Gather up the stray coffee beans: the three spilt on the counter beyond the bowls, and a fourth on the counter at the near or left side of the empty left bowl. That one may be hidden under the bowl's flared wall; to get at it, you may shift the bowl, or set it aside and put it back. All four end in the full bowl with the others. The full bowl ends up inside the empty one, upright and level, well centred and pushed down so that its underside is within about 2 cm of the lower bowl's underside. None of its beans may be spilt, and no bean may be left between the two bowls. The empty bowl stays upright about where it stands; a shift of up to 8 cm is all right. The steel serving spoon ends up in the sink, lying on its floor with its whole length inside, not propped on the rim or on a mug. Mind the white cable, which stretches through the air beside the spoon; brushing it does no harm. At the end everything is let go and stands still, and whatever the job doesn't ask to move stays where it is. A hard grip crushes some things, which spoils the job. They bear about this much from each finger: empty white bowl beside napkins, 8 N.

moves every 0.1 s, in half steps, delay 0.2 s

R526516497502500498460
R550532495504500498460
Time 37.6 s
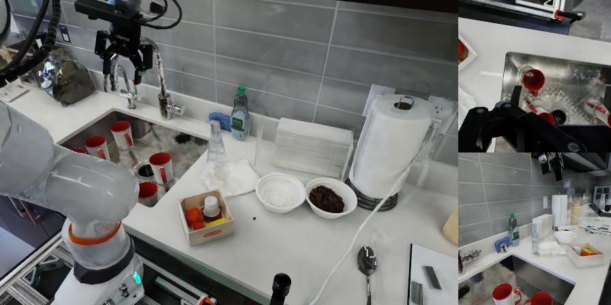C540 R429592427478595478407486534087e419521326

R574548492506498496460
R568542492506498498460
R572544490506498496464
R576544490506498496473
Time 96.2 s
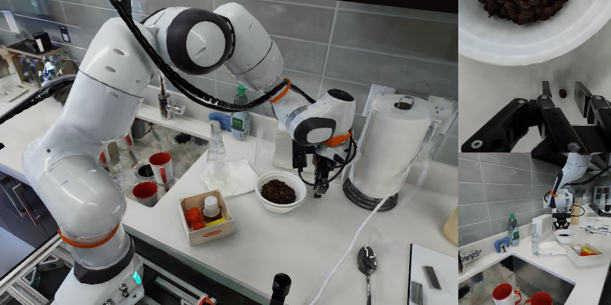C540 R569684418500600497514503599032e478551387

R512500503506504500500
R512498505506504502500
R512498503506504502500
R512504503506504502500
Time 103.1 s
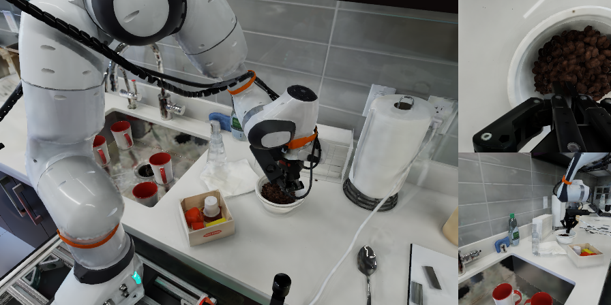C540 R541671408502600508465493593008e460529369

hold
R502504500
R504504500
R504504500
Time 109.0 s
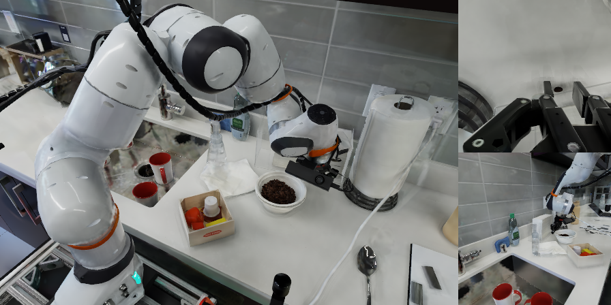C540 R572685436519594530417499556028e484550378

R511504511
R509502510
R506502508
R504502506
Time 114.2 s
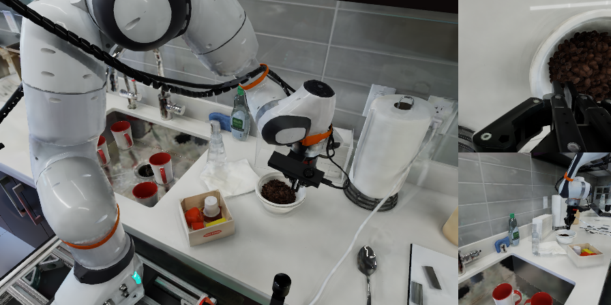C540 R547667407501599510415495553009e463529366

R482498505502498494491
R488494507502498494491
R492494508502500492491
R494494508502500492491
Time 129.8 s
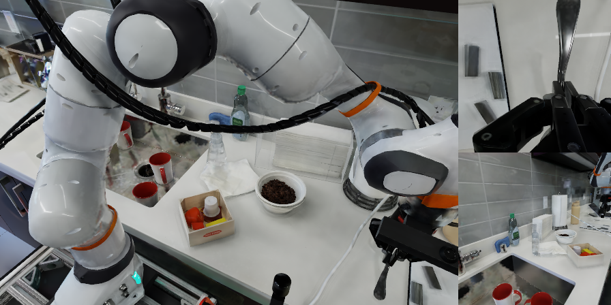C540 R585652339498600501414498552008e479536352

R504494498
R504496498
R504496500
hold
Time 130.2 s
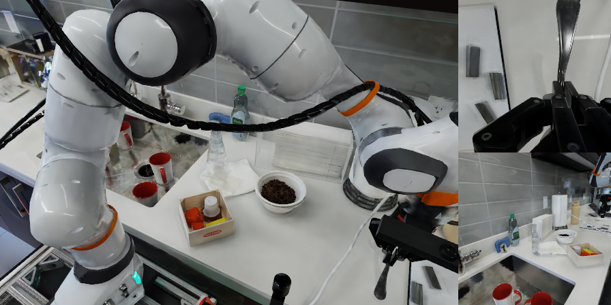C540 R585652339498600500414499551008e478536353

hold
hold
hold
hold
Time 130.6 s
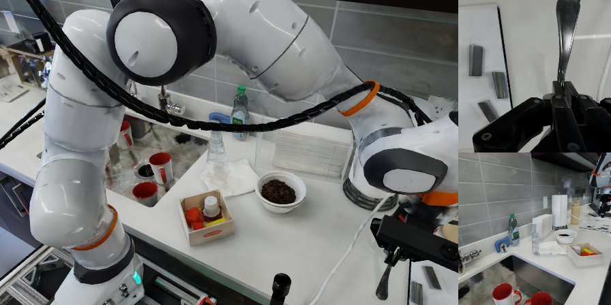C540 R586651339499600500414500552008e478536353

hold
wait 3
R475502517
R450500533
R426500548500498500492
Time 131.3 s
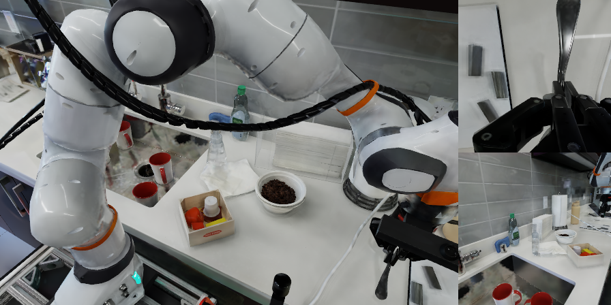C540 R585651339500600500414500552008e477535353

R438496539
R432494542
R428492540
R418494544500498500492
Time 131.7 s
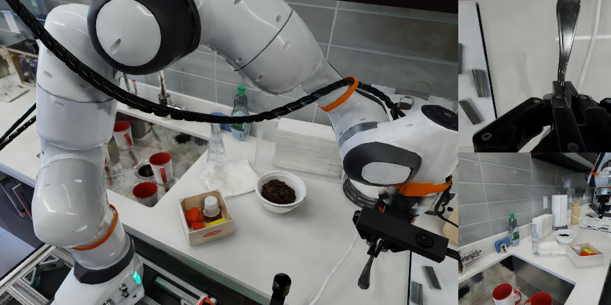C540 R578652345499600499414500551008e472532354

R432494538
R428494540
R426494542
R418496546
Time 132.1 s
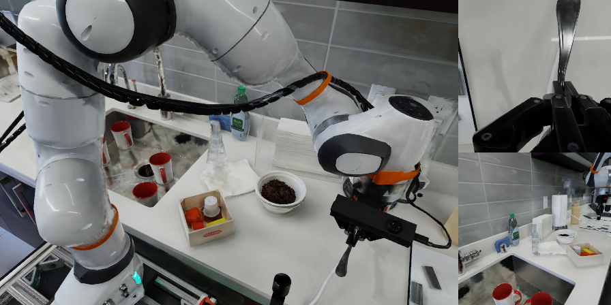C540 R568652352499600499413499550008e465528353

R438494535
R436494537502498498492
R434492540
R428494544
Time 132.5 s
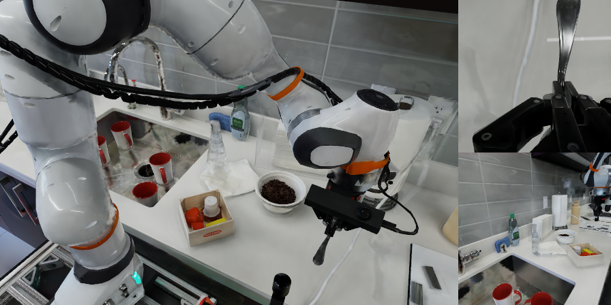C540 R557652358499600499413499549008e457524351

R421494550
R419492552
R417492551
R440492535
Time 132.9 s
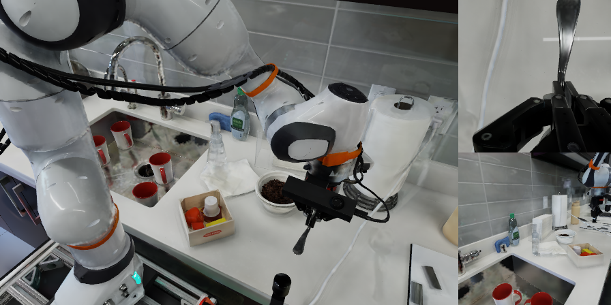C540 R547653365499600499412499548008e450522349

R440492535502500498492
R438492537
R428492544
R446492535
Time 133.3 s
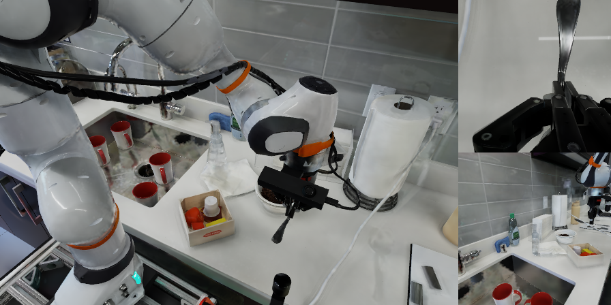C540 R535653372499600499412499548008e442520346

R444492537502498498492
R440492537
R432492544
R448492535
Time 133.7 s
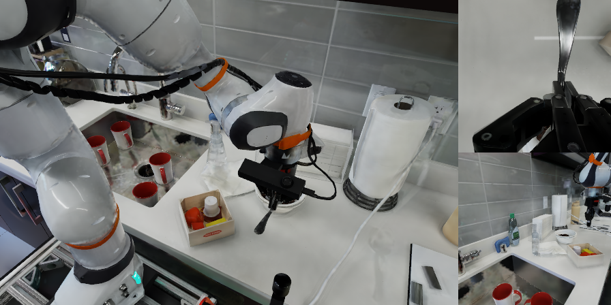C540 R526653378499600500412499547008e437519344

R446492537
R442492539
R432492546500500498492
R450492535
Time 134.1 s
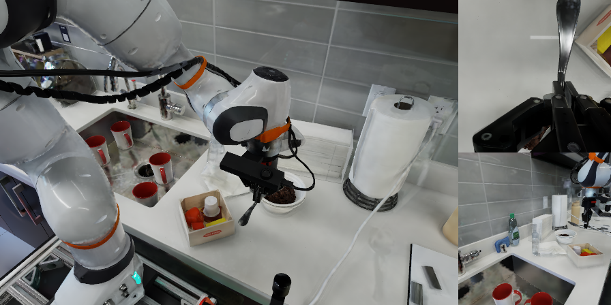C540 R517653384499600500411499546008e431519342

R446492537
R444492539
R432492548
R450492539502500498492
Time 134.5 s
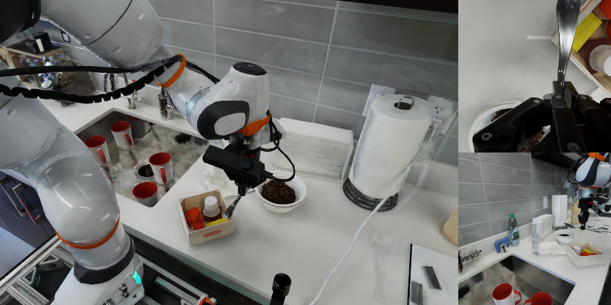C540 R507653390499600499411499545008e426519339

R446492541
R440492543
R429492552502502502492
R446492543
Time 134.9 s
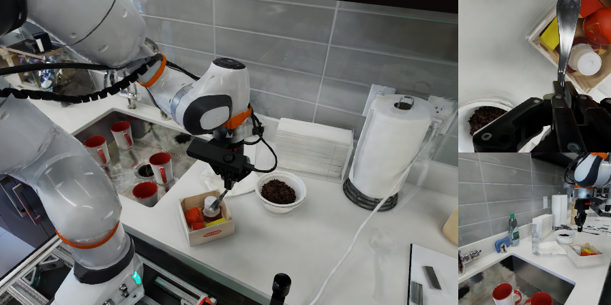C540 R498653396500600499410501544008e422519337

R442492545
R438492547
R427492554502502502492
R442492543
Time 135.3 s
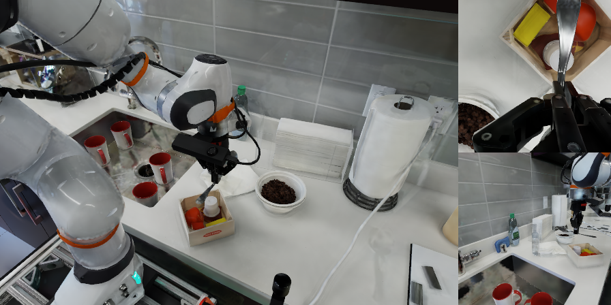C540 R488653402501600499410501544008e419520335

R440492543
R436494545502502502492
R425496554
R442496543
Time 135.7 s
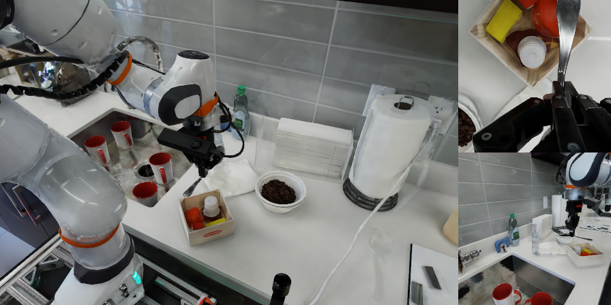C540 R479653408501600499410501543008e417520334

R440498545502500504492
R436500547
R425502556
R440502547
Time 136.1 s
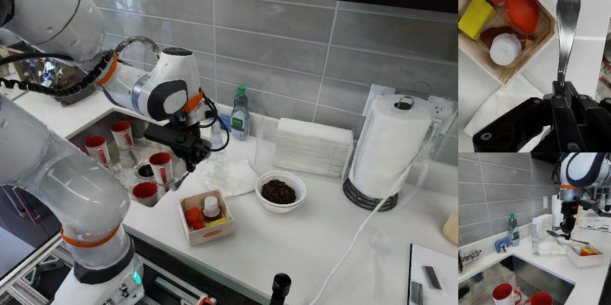C540 R470654413501600499409501542008e416520333

R439504549
R435508552
R423514560500500504492
R439512551
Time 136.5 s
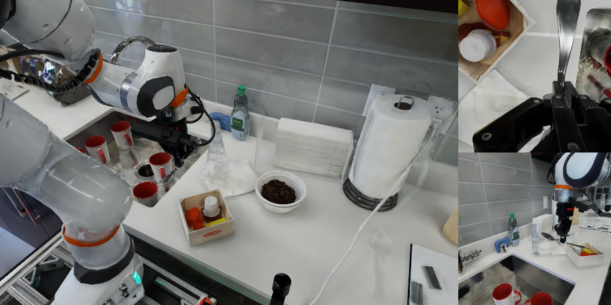C540 R460654419502600500409501542008e416520333

R435514554
R431514560498502506492
R420518568498502506492
R435514560498502506492
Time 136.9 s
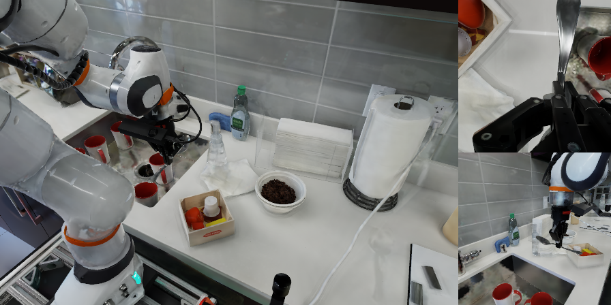C540 R451656424503600500409502541008e416520335

R429518562498502508492
R425520564498502508492
R414522569498500508492
R429518558498500508492
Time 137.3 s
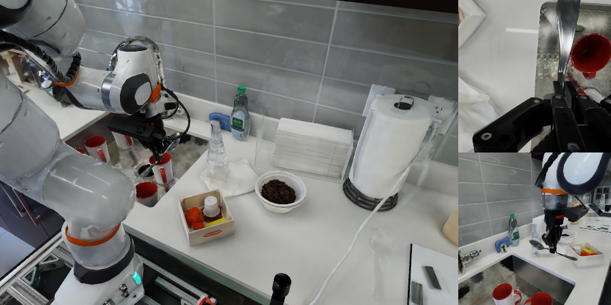C540 R441658430503600501409503540008e418519340

R427520560498502508492
R423522562498502508492
R414524569496502508492
R429520558496500506492
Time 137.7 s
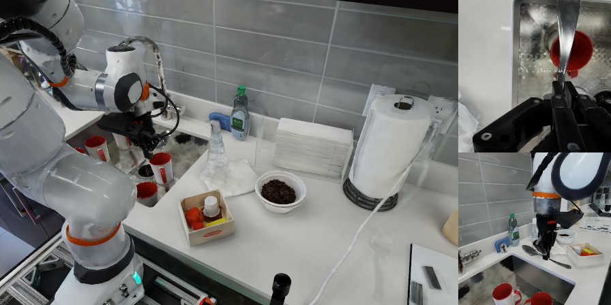C540 R433660435503600501408502540008e419519346

R427524558496500506492
R425526562496500506492
R413530567496500506492
R429526556496500508492
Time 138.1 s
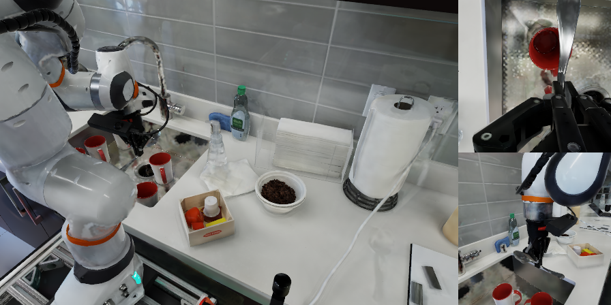C540 R423662441503600501408502539008e421519353

R425530558496500508492
R423532562496502508492
R413534567496502506492
R429530556496502506492
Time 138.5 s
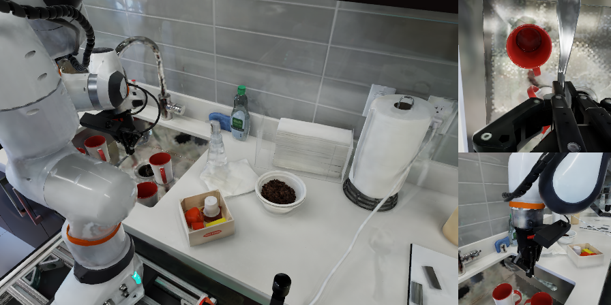C540 R414665446503600501408502538008e423520361

R427534558496502506492
R425536560496500506492
R415540567496500506492
R433534556496502506492
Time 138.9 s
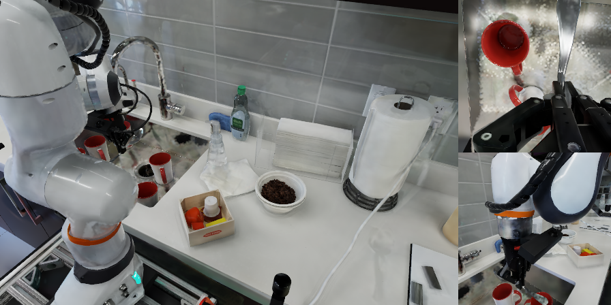C540 R404669452503600502407502538008e426523371

R435540558494502506492
R437546561494502504492
R431550566496502504492
R429564564494502502492
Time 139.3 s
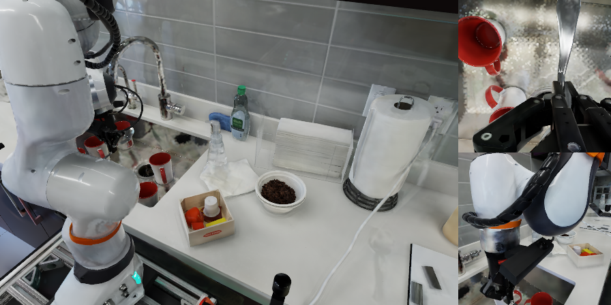C540 R393673458501600502407500536008e427527381

R431574562494502502492
R443574557494502502492
R451584553494502502492
R459594550
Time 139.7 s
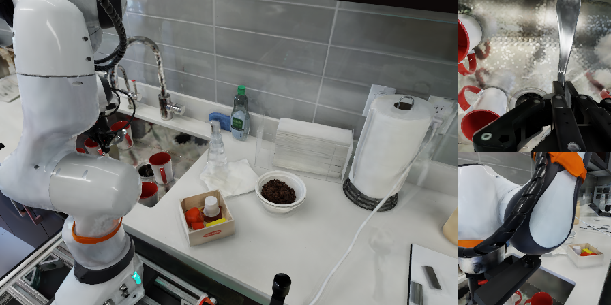C540 R384679463500600502407500535008e426532390

R465590548
R472600542
R480606537
R486608533
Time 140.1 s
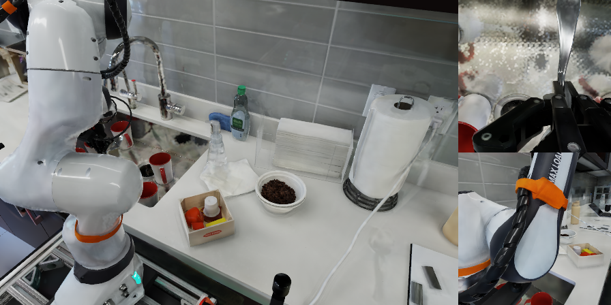C540 R378689467500600500406499535008e424540400

R492614528
R495618526
R497618526
R499594524
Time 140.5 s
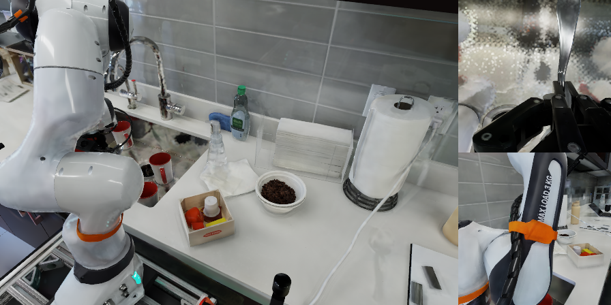C540 R376702468499600500406499535008e421549408

R501588524
R501578524
R503574524
R503570520
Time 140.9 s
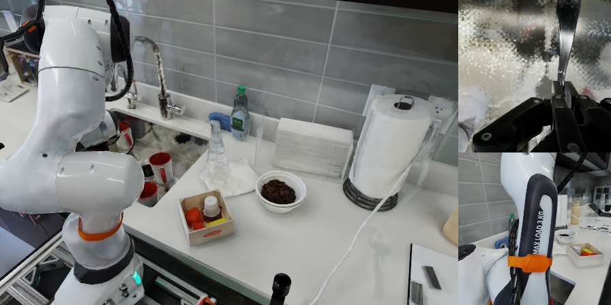C540 R375714468498600499406499535008e418558414

R505564520
R505556518
R505548520
R507538518
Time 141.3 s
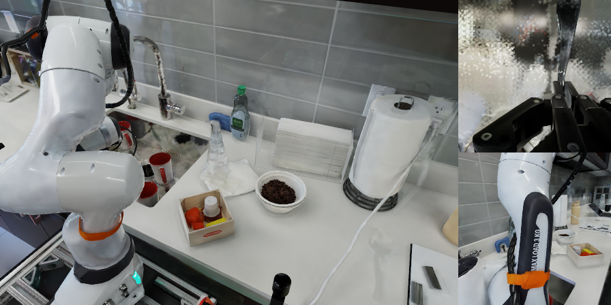C540 R375721469498600499406499535008e416563417

R507536518
R507538516
R507540516
R507542516
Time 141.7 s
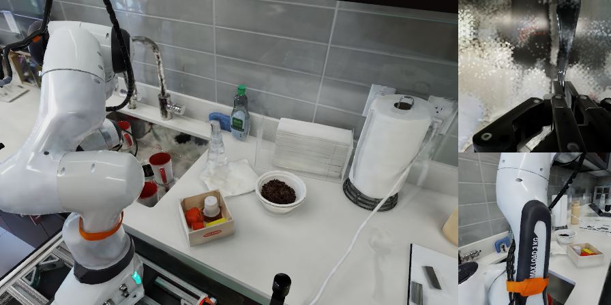C540 R375724469498600499406499535008e416566418

R507536516
R507530516
R509526516
R509522516
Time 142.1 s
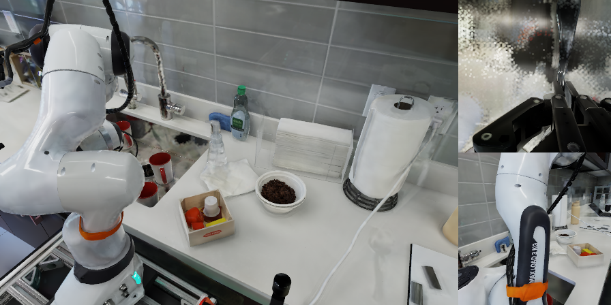C540 R374726469498600499407499535008e415568419

R509522514
R507520512
R504516506
R502510504
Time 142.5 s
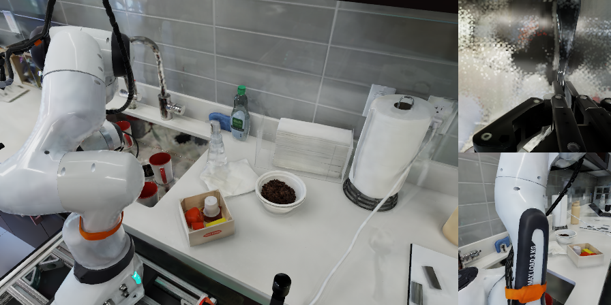C540 R375727471499600500407499536008e415569419

hold
hold
R502494498
R502494496
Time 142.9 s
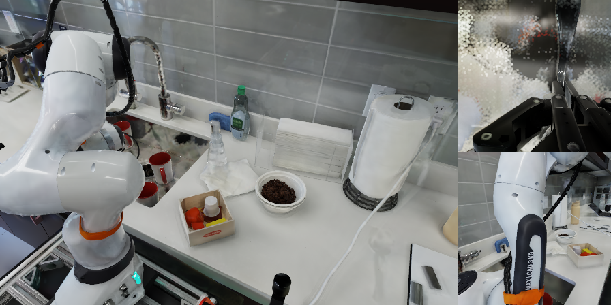C540 R375730472499600500407499536008e414571420

R502496496
R502496496
R504496496
R502494496
R502494498
R502494498
R502494498
R502494498
R500496498
R500496496
R500498496
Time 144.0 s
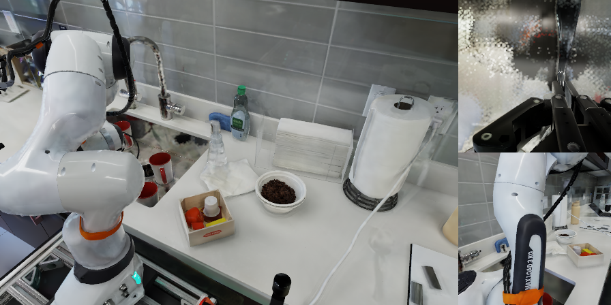C540 R375729472500600500407500536008e414571420

R500500496
hold
R500500498500500500528
R500500498500500500528
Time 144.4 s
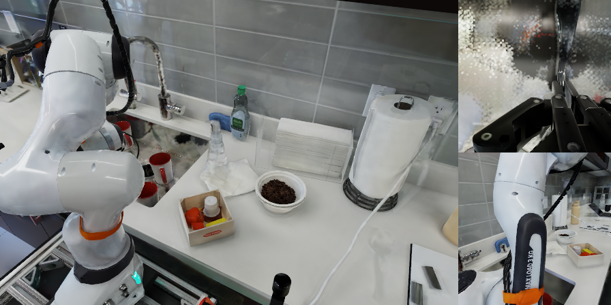C540 R375729471500600499407500536008e414571420

R500500500500500500527
R500500500500500500518
R500500500500500500509
hold
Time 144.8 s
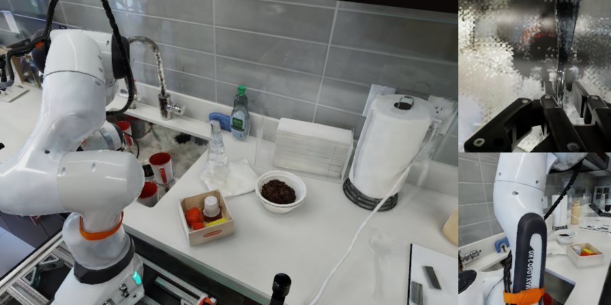C540 R375729471500600499407500536030e414571420

hold
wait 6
R500474500500500500540
R500448500500500500540
R500402500500502500540
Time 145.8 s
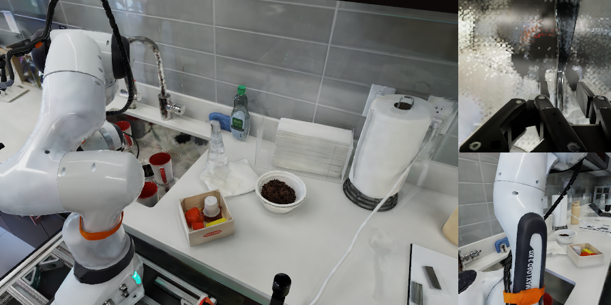C540 R375729471500600499407500536038e414569419

R500364498500502500540
R502336494498502502531
R505324490498500502523
R509322485496498502514
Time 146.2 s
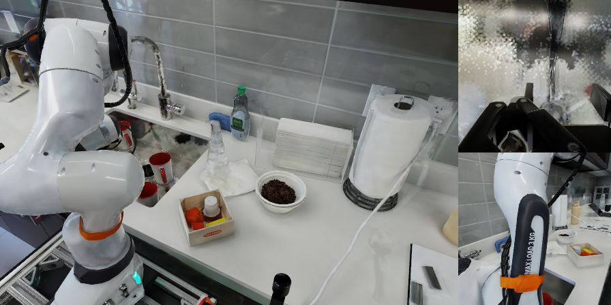C540 R374714473500600501407500538073e416560414

R511326483496496502505
R511330483
R509332485
R509382487
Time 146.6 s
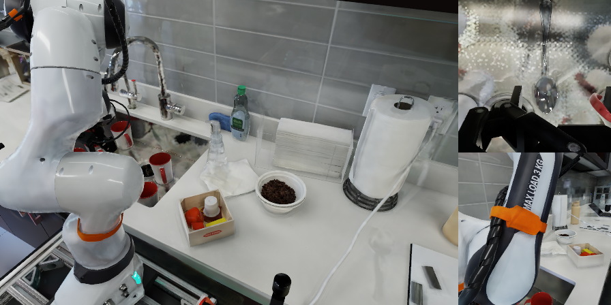C540 R374692473500600500408500538087e420545404

R507432488
R505476490
R502500494
R498506498498496504500
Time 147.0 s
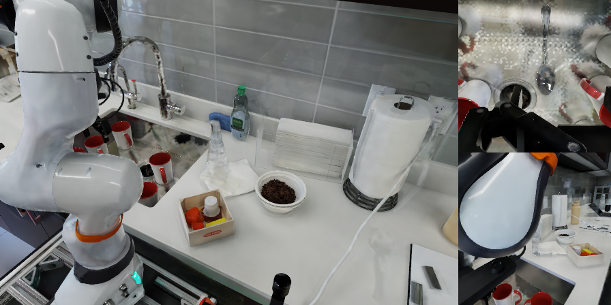C540 R376673472502600501408501538087e422535393

R496502504498496504500
R494500506
R494500508
R494502506
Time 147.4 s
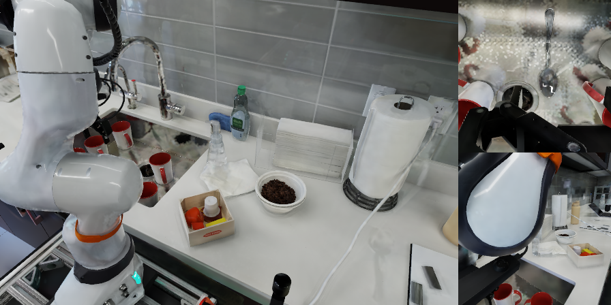C540 R376674470501600500407501537087e423534392

R494502506
R494504506
R494504506
R496502506
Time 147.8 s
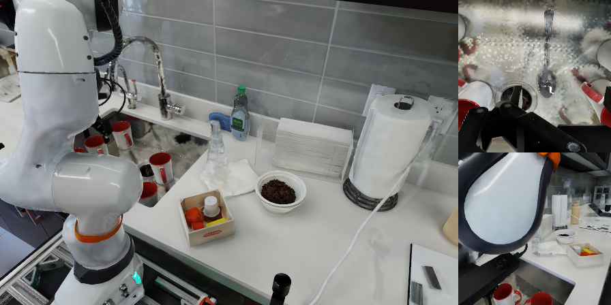C540 R376673471500600499407501536087e423534393

R496502506
R498500504
hold
hold
